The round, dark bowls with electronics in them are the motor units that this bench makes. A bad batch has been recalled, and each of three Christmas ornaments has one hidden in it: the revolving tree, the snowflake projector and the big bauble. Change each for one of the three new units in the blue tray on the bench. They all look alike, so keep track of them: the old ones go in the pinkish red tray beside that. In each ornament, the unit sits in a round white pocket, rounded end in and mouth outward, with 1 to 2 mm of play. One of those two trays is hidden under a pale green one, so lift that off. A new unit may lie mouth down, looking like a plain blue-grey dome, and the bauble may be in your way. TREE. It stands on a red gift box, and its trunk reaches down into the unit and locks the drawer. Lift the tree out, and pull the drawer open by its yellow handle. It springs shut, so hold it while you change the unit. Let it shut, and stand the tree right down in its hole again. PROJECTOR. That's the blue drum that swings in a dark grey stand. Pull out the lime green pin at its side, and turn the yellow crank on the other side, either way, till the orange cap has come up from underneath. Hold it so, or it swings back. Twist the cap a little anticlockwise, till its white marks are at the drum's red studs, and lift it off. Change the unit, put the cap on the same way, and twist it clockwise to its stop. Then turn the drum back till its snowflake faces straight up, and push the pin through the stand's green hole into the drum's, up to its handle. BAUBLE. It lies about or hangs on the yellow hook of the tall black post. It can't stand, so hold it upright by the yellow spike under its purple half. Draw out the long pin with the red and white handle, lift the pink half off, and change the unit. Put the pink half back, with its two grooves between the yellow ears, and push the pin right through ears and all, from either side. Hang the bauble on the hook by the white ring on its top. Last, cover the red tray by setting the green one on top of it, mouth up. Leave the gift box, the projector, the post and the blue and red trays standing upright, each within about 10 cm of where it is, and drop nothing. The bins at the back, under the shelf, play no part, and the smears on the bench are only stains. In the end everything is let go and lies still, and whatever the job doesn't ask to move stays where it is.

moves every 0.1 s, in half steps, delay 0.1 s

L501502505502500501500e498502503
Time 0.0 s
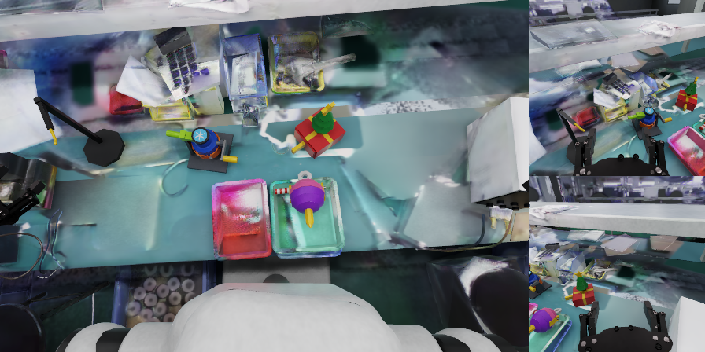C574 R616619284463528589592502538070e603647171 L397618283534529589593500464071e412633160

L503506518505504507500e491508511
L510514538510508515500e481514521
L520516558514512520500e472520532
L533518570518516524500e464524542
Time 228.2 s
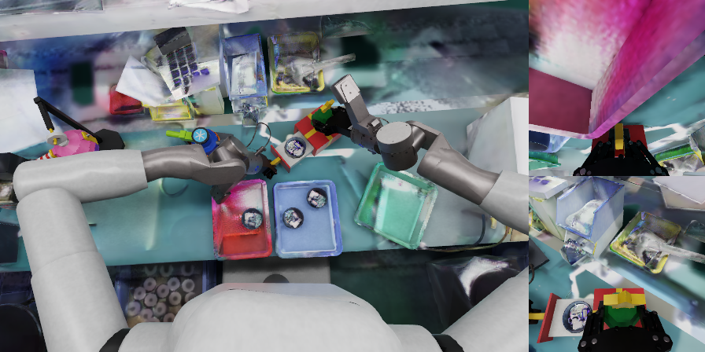C574 R538686345454566559579499562050e625614256 L504710316533591525439501579012e411618277

R502506501 L485512489497500505490
R503506499 L485512489495500504490
R503506499 L485512489495500504490
R503506499 L485512489497500505490
R503506499 L485512489497500505490
R503506499 L485512489495500504490
R503506499 L485512489495500504490
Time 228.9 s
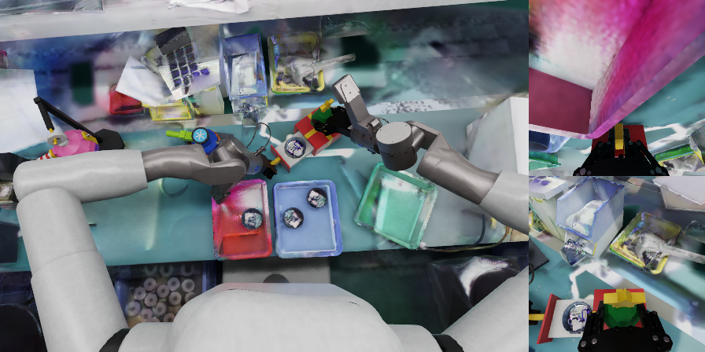C574 R538686345454566559579499562050e625614256 L504710316533591525439501579012e411618277

R503506499 L485512489495500504490
R503506499498500499521 L485512489497500505490
R503506499498500499521 L485512489497500505490
R503506499498500499518 L485512489495500504490
R501504498500500500505 L484512491495500504490
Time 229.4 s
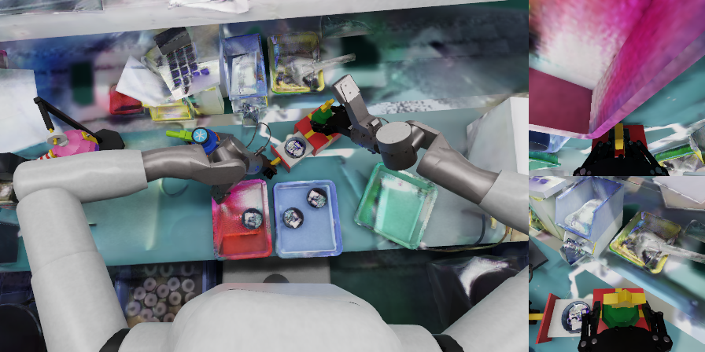C574 R538687345454567559579499562067e625614256 L504710316533591525439501579012e411618277

L484512491497500505490
L485512489497500505490
L485512489497500505490
L484512491495500504490
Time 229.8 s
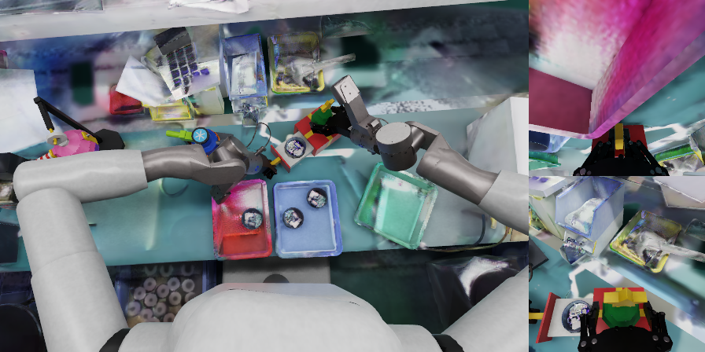C574 R538687345454567559579499562070e625614256 L504710316533591525439501579012e411618277

L484512491495500504490
L485512489497500505490
L484512488497500505490
L485512489497500505490
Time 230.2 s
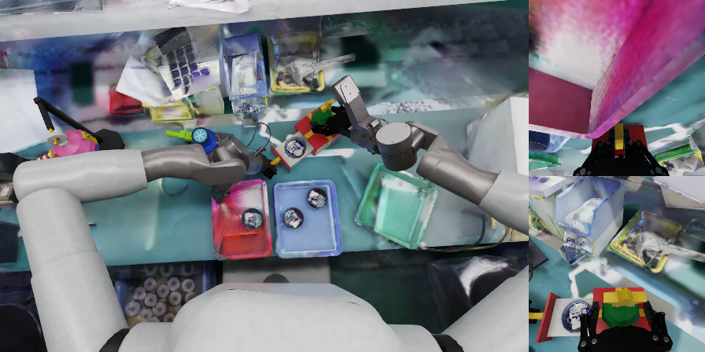C574 R538687345454567559579499562070e625614256 L504710316533591525439501579012e411618277

L484512491495500504490
L484512491495500504490
L485512489497500505490
L484512488497500505490
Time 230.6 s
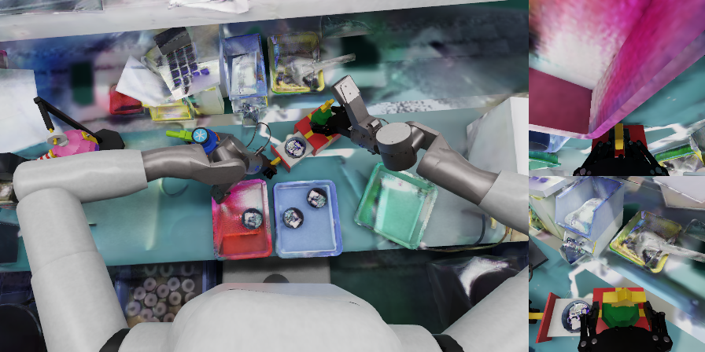C574 R538687345454567559579499562070e625614256 L504710316534591525439501579012e411618277

L485512489495500504490
L484512491495500504490
L484512491497500505490
L485512489497500505490
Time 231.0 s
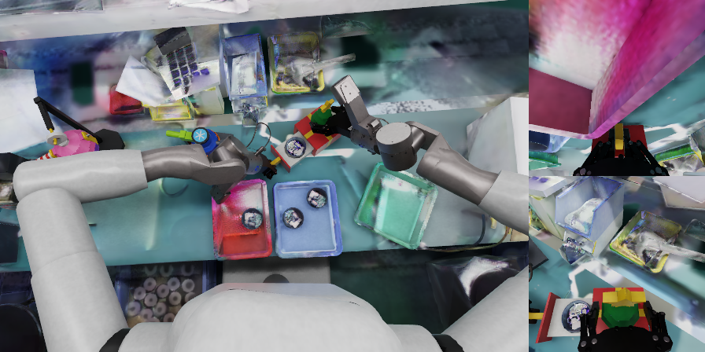C574 R538687345454567559579499562070e625614256 L504710316534591525439501579012e411618277

L485512489497500505490
L485512489495500504490
L484512491495500504490
R511482485 L484512491497500505490
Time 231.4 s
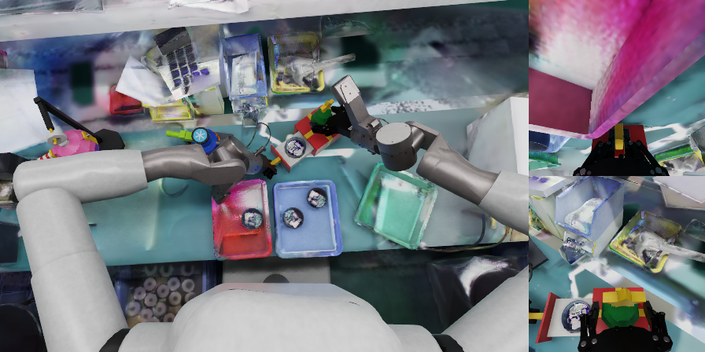C574 R538687345454567559579499562070e625614256 L504710316534591525439501579012e411618277

R522466471 L485512489497500505490
R529454466 L485512489497500505490
R529452466 L485512489495500504490
R506426478 L485512489495500504490
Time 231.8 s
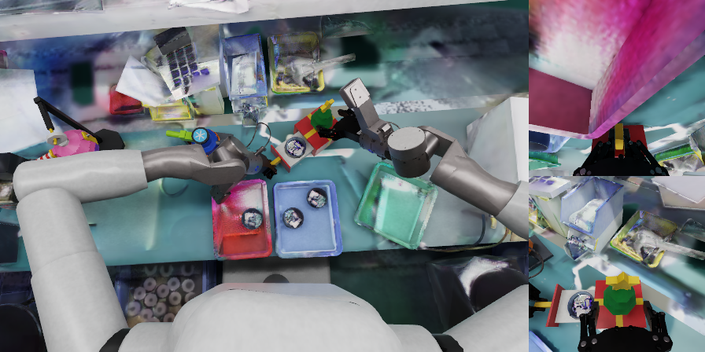C574 R543682339455567559579499562070e629612250 L504710316533591525439501579012e411618277

R483400490 L485512489497500505490
R456388493499512502500 L485512489497500505490
R443398490496526502500 L485512489495500504490
R418410478494526503500 L484512491495500504490
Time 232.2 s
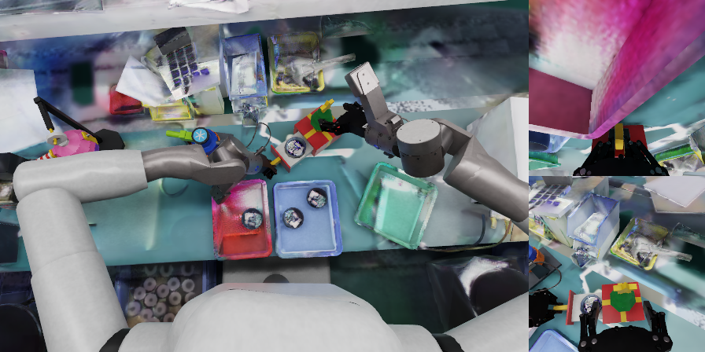C574 R540665336460569561584501554070e629607249 L504710316533591525439501579012e411618277

R410418476494526503500 L484512491497500505490
R404422474494526503500 L485512489497500505490
R405424473494526503500 L485512489497500505490
R437450484498512503500 L485512489495500504490
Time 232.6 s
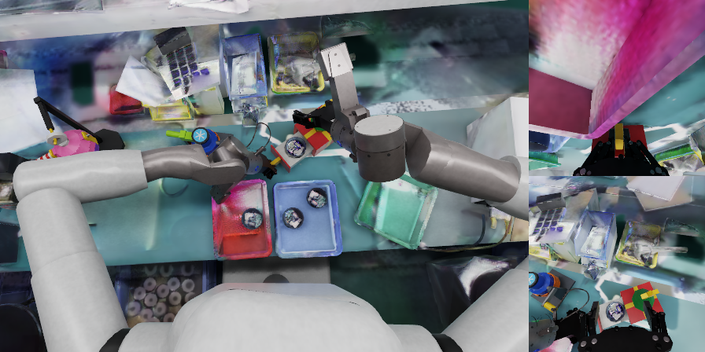C574 R526651332472572563593506535070e620603264 L504710316533591525439501579012e411618277

R471478497 L485512489495500504490
L485512489497500505490
L485512489497500505490
L485512489495500504490
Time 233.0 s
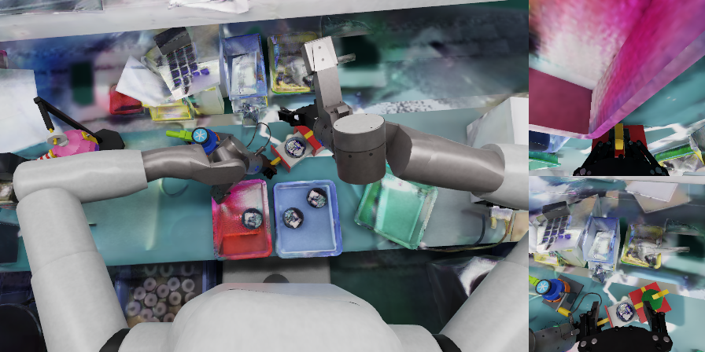C574 R519645330474572564595507530070e613600270 L504710316533591525439501579012e411618277

L484512491495500504490
L484512491497500505490
L485512489497500505490
L485512489497500505490
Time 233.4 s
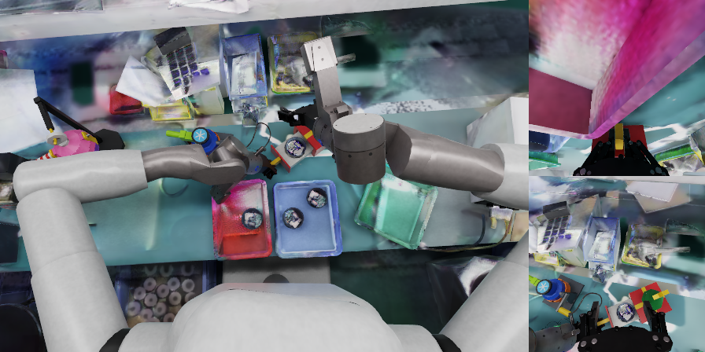C574 R518645330474572564595507530070e613600270 L504710316533591525439501579012e411618277

L485512489495500504490
L484512491495500504490
R500524504496506500500e491504508 L484512491495500504490
R497586517484520500500e467520529 L485512489497500505490
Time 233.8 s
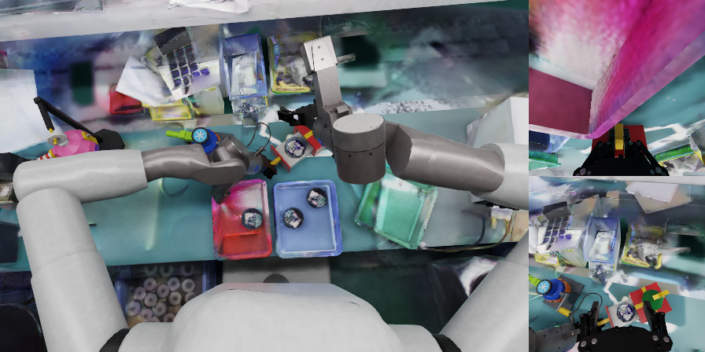C574 R518646330474572564595508529070e612601271 L504710316534591525439501579012e411618277

R501664519472534496500e437544549 L485512489496500507490
R506718506469542489500e417564556 L485512489496500507490
R513730486473542482500e408572551 L484512491497500505490
R516698472479536481500e414568536 L483512490495500504490
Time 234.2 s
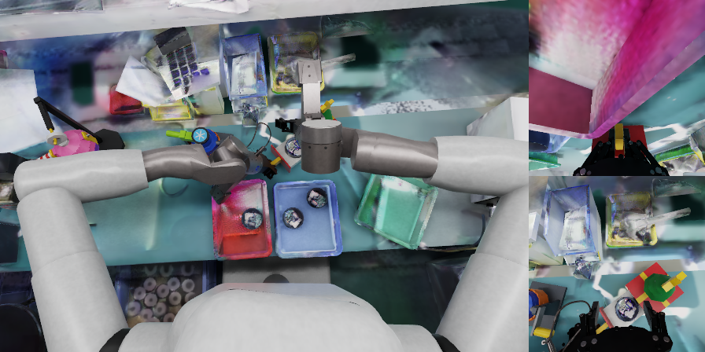C574 R519677334492582556600508502070e601608279 L504710316533591525439501579012e412618277

R513628473487522486500e442548520 L483512490495500504490
R505556484495508493500e475522507 L485512489497500505490
R503514495 L485512489497500505490
L484512491497500505490
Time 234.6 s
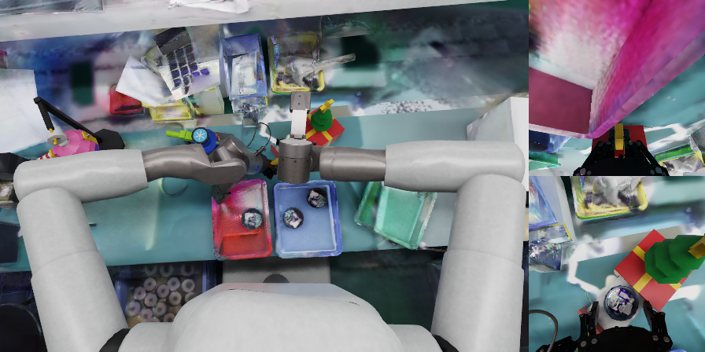C574 R520699330506586550599500488070e590617283 L504710316533591525439501579012e411618277

L484512491495500504490
L484512491495500504490
L484512491497500505490
L485512489497500505490
L485512489497500505490
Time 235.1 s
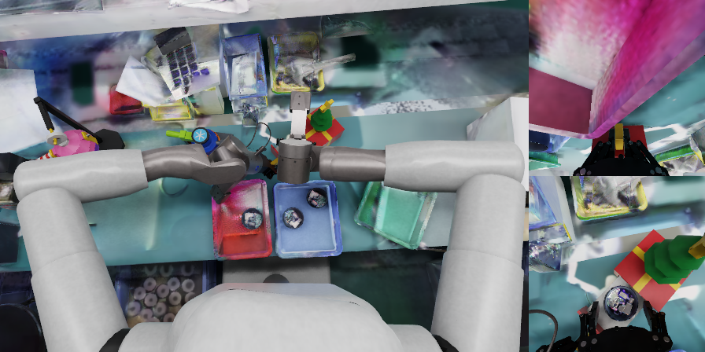C574 R521699330507586550599499488070e590617283 L504710316533591525439501579012e411618277

L484512491497500505490
L484512491495500504490
R501508503 L485512489495500504490
R500514504 L485512489497500505490
R500516504499498502500 L484512488497500505490
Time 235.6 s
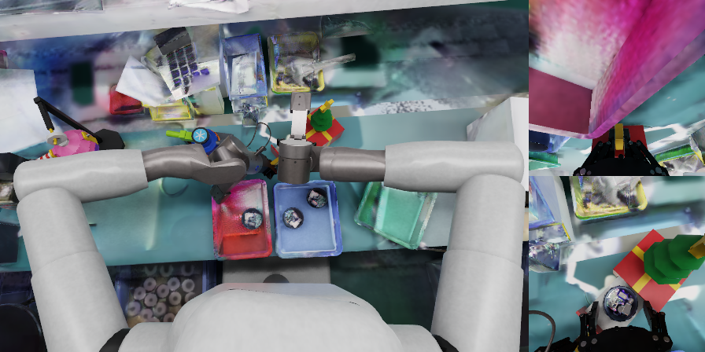C574 R521700331507586550599499488070e590617283 L504710316533591525439501579012e411618277

R498510503 L485512489497500505490
R502510504 L484512491495500504490
R501510503 L484512491495500504490
R502514501 L484512491497500505490
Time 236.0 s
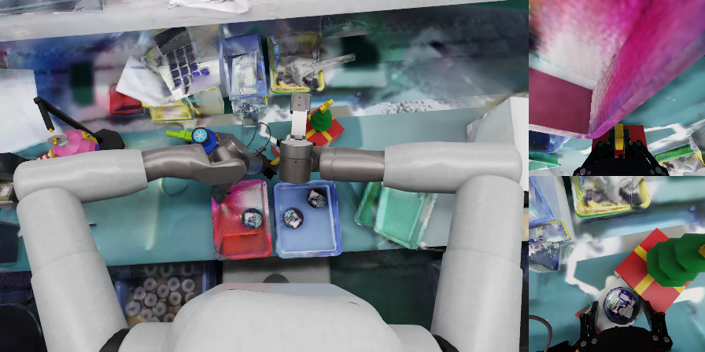C574 R521701331505586550599500489070e590618283 L504710316533591525439501579012e411618277

R504516500 L484512491497500505490
R507518500e496496502 L484512491497500505490
R510518499e496496502 L484512491497500505490
R510510503 L484512491497500505490
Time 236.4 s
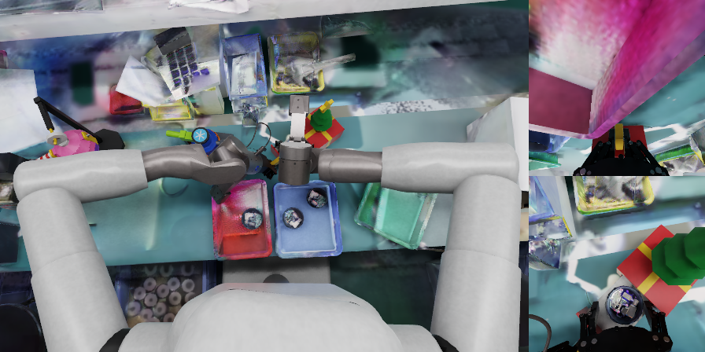C574 R520704330504587550599501490070e589618283 L504710316533591525439501579012e411618277

R506506506 L484512491497500505490
R506506506 L484512491497500505490
R508508507 L484512491497500505490
R508508507 L484512491497500505490
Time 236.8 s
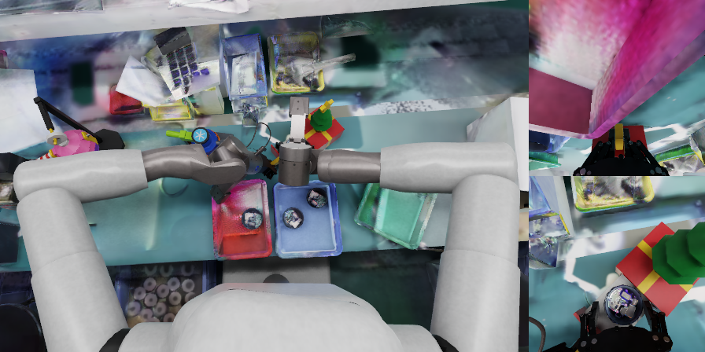C574 R520705330505587549599500490070e589618284 L504710316533591525439501579012e411618277

R506508506 L484512491497500505490
R504506505 L484512491497500505490
R504506505 L484512491497500505490
R502506504 L484512491497500505490
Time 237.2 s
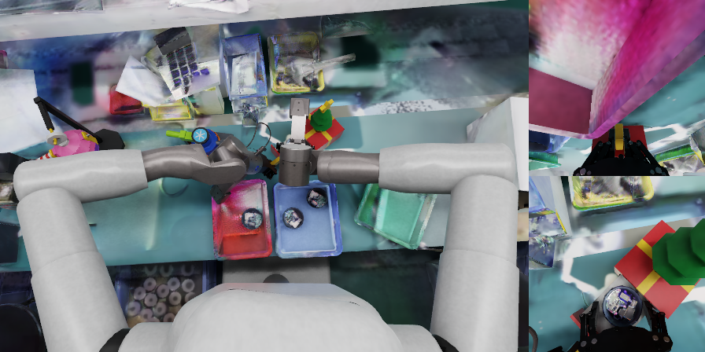C574 R521707331505587549599500489070e589619283 L504710316533591525439501579012e411618277

R502504504 L484512491497500505490
R502504504500502500460 L484512491497500505490
R502504504500502500460 L484512491497500505490
R502502501500500500460 L484512491497500505490
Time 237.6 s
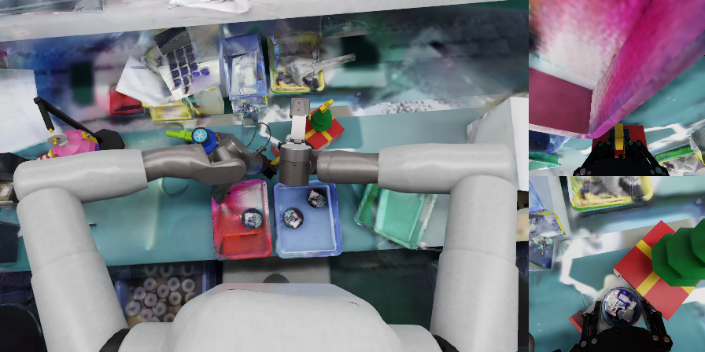C574 R521707331506587550599500489061e589619283 L504710316533591525439501579012e411618277

R500502500500500500460 L484512491497500505490
R500502500500500500460 L484512491497500505490
L484512491497500505490
L484512491497500505490
L484512491497500505490
L484512491497500505490
L484512491497500505490
L484512491497500505490
L484512491497500505490
L484512491497500505490
R500478500 L484512491497500505490
R500454500 L484512491497500505490
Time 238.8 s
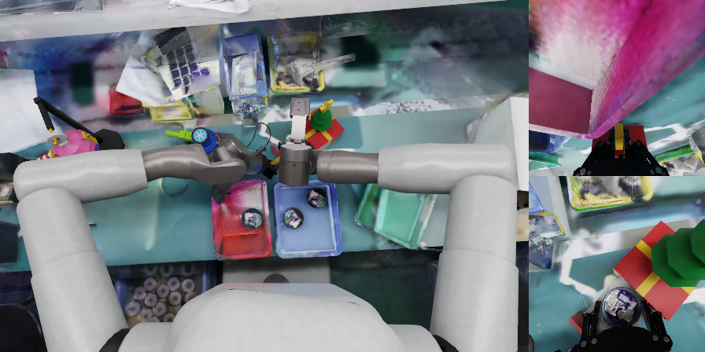C574 R521707331506587550599500489061e589619283 L504710316533591525439501579012e411618277

R501442498501486505490 L484512491497500505490
R504444498501472510490 L484512491497500505490
R510456490501466510490 L484512491497500505490
R511462485504466509490 L484512491497500505490
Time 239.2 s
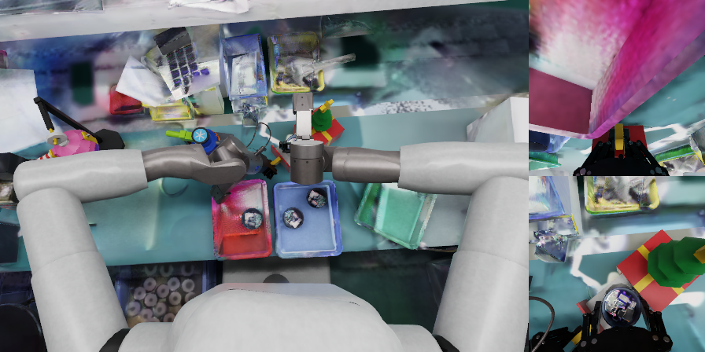C574 R521698329495587549600504503061e597614281 L504710316533591525439501579012e411618277

R512470479502464508490 L484512491497500505490
R511472477502464508490 L484512491497500505490
R512472475502466508490 L484512491497500505490
R510474471502466508490 L484512491497500505490
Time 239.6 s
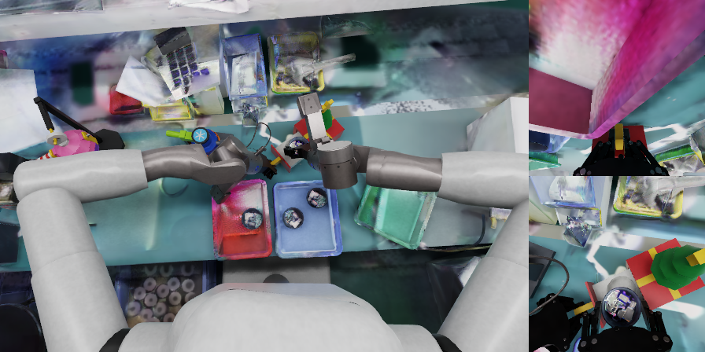C574 R522693324477585546595510530061e610608273 L504710316533591525439501579012e411618277

R506478474503470506490 L484512491497500505490
R505482475502474504490 L484512491497500505490
R501484478502476504490 L484512491497500505490
R500484479502478504490 L484512491497500505490
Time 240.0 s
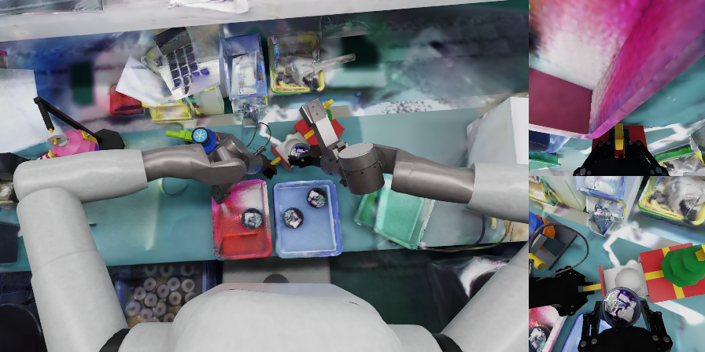C574 R523690318463584541586514550061e618606266 L504710316533591525439501579012e411618277

R500484477502478504490 L484512491497500505490
R499484474504476505490 L484512491497500505490
R500490484502486504490 L484512491497500505490
R497492485501488503490 L484512491497500505490
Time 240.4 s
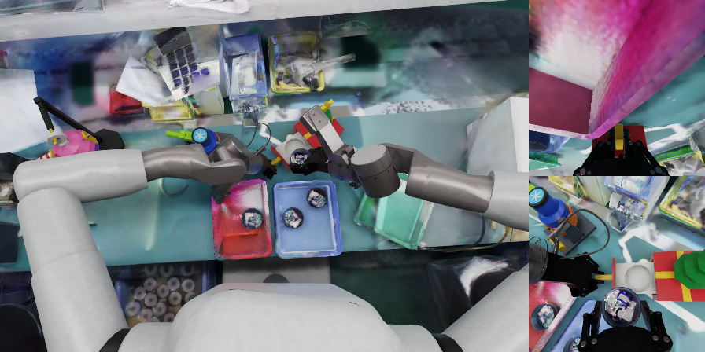C574 R523687313455582535576515563061e622604261 L504710316533591525439501579012e411618277

R491488479503480502490 L484512491497500505490
R493488475503478502490 L484512491497500505490
R497490482502484504490 L484512491497500505490
R495490481502486504490 L484512491497500505490
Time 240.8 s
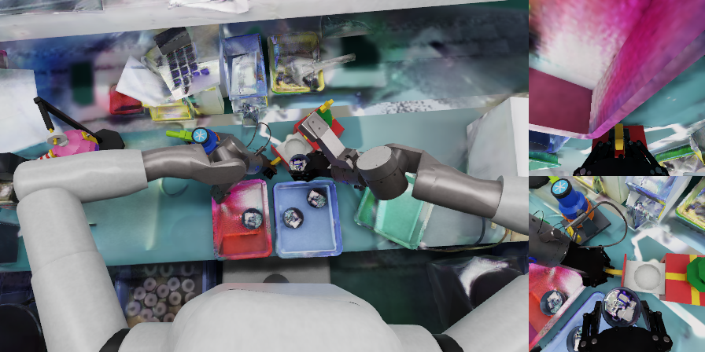C574 R522686308449580530567515573061e624604258 L504710316533591525439501579012e411618277

R492490477503482502490 L484512491497500505490
R490490473503480502490 L484512491497500505490
R490492478503484502490 L484512491497500505490
R490492478503484502490 L484512491497500505490
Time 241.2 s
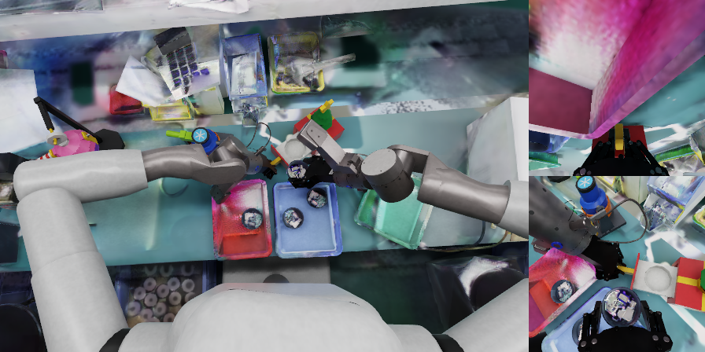C574 R520685304444579525557515581061e626603256 L504710316533591525439501579012e411618277

R486492476503482502490 L484512491497500505490
R486492476503482502490 L484512491497500505490
R486492476503482502490 L484512491497500505490
R490494485502488501490 L484512491497500505490
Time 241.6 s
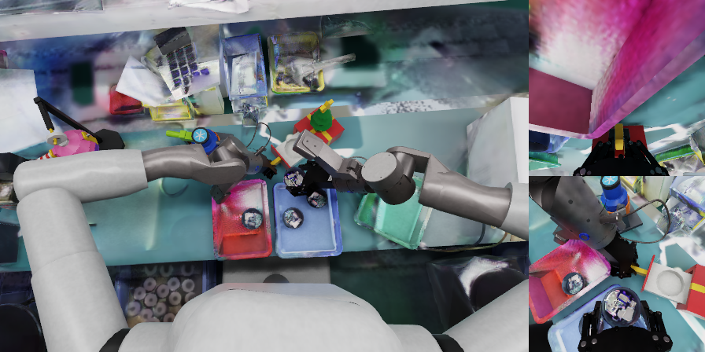C574 R518684298440578519546514588061e626603255 L504710316533591525439501579012e411618277

R490494485502490501490 L484512491497500505490
R486494480504486500490 L484512491497500505490
R482494476504484500490 L484512491497500505490
R480494475503484502490 L484512491497500505490
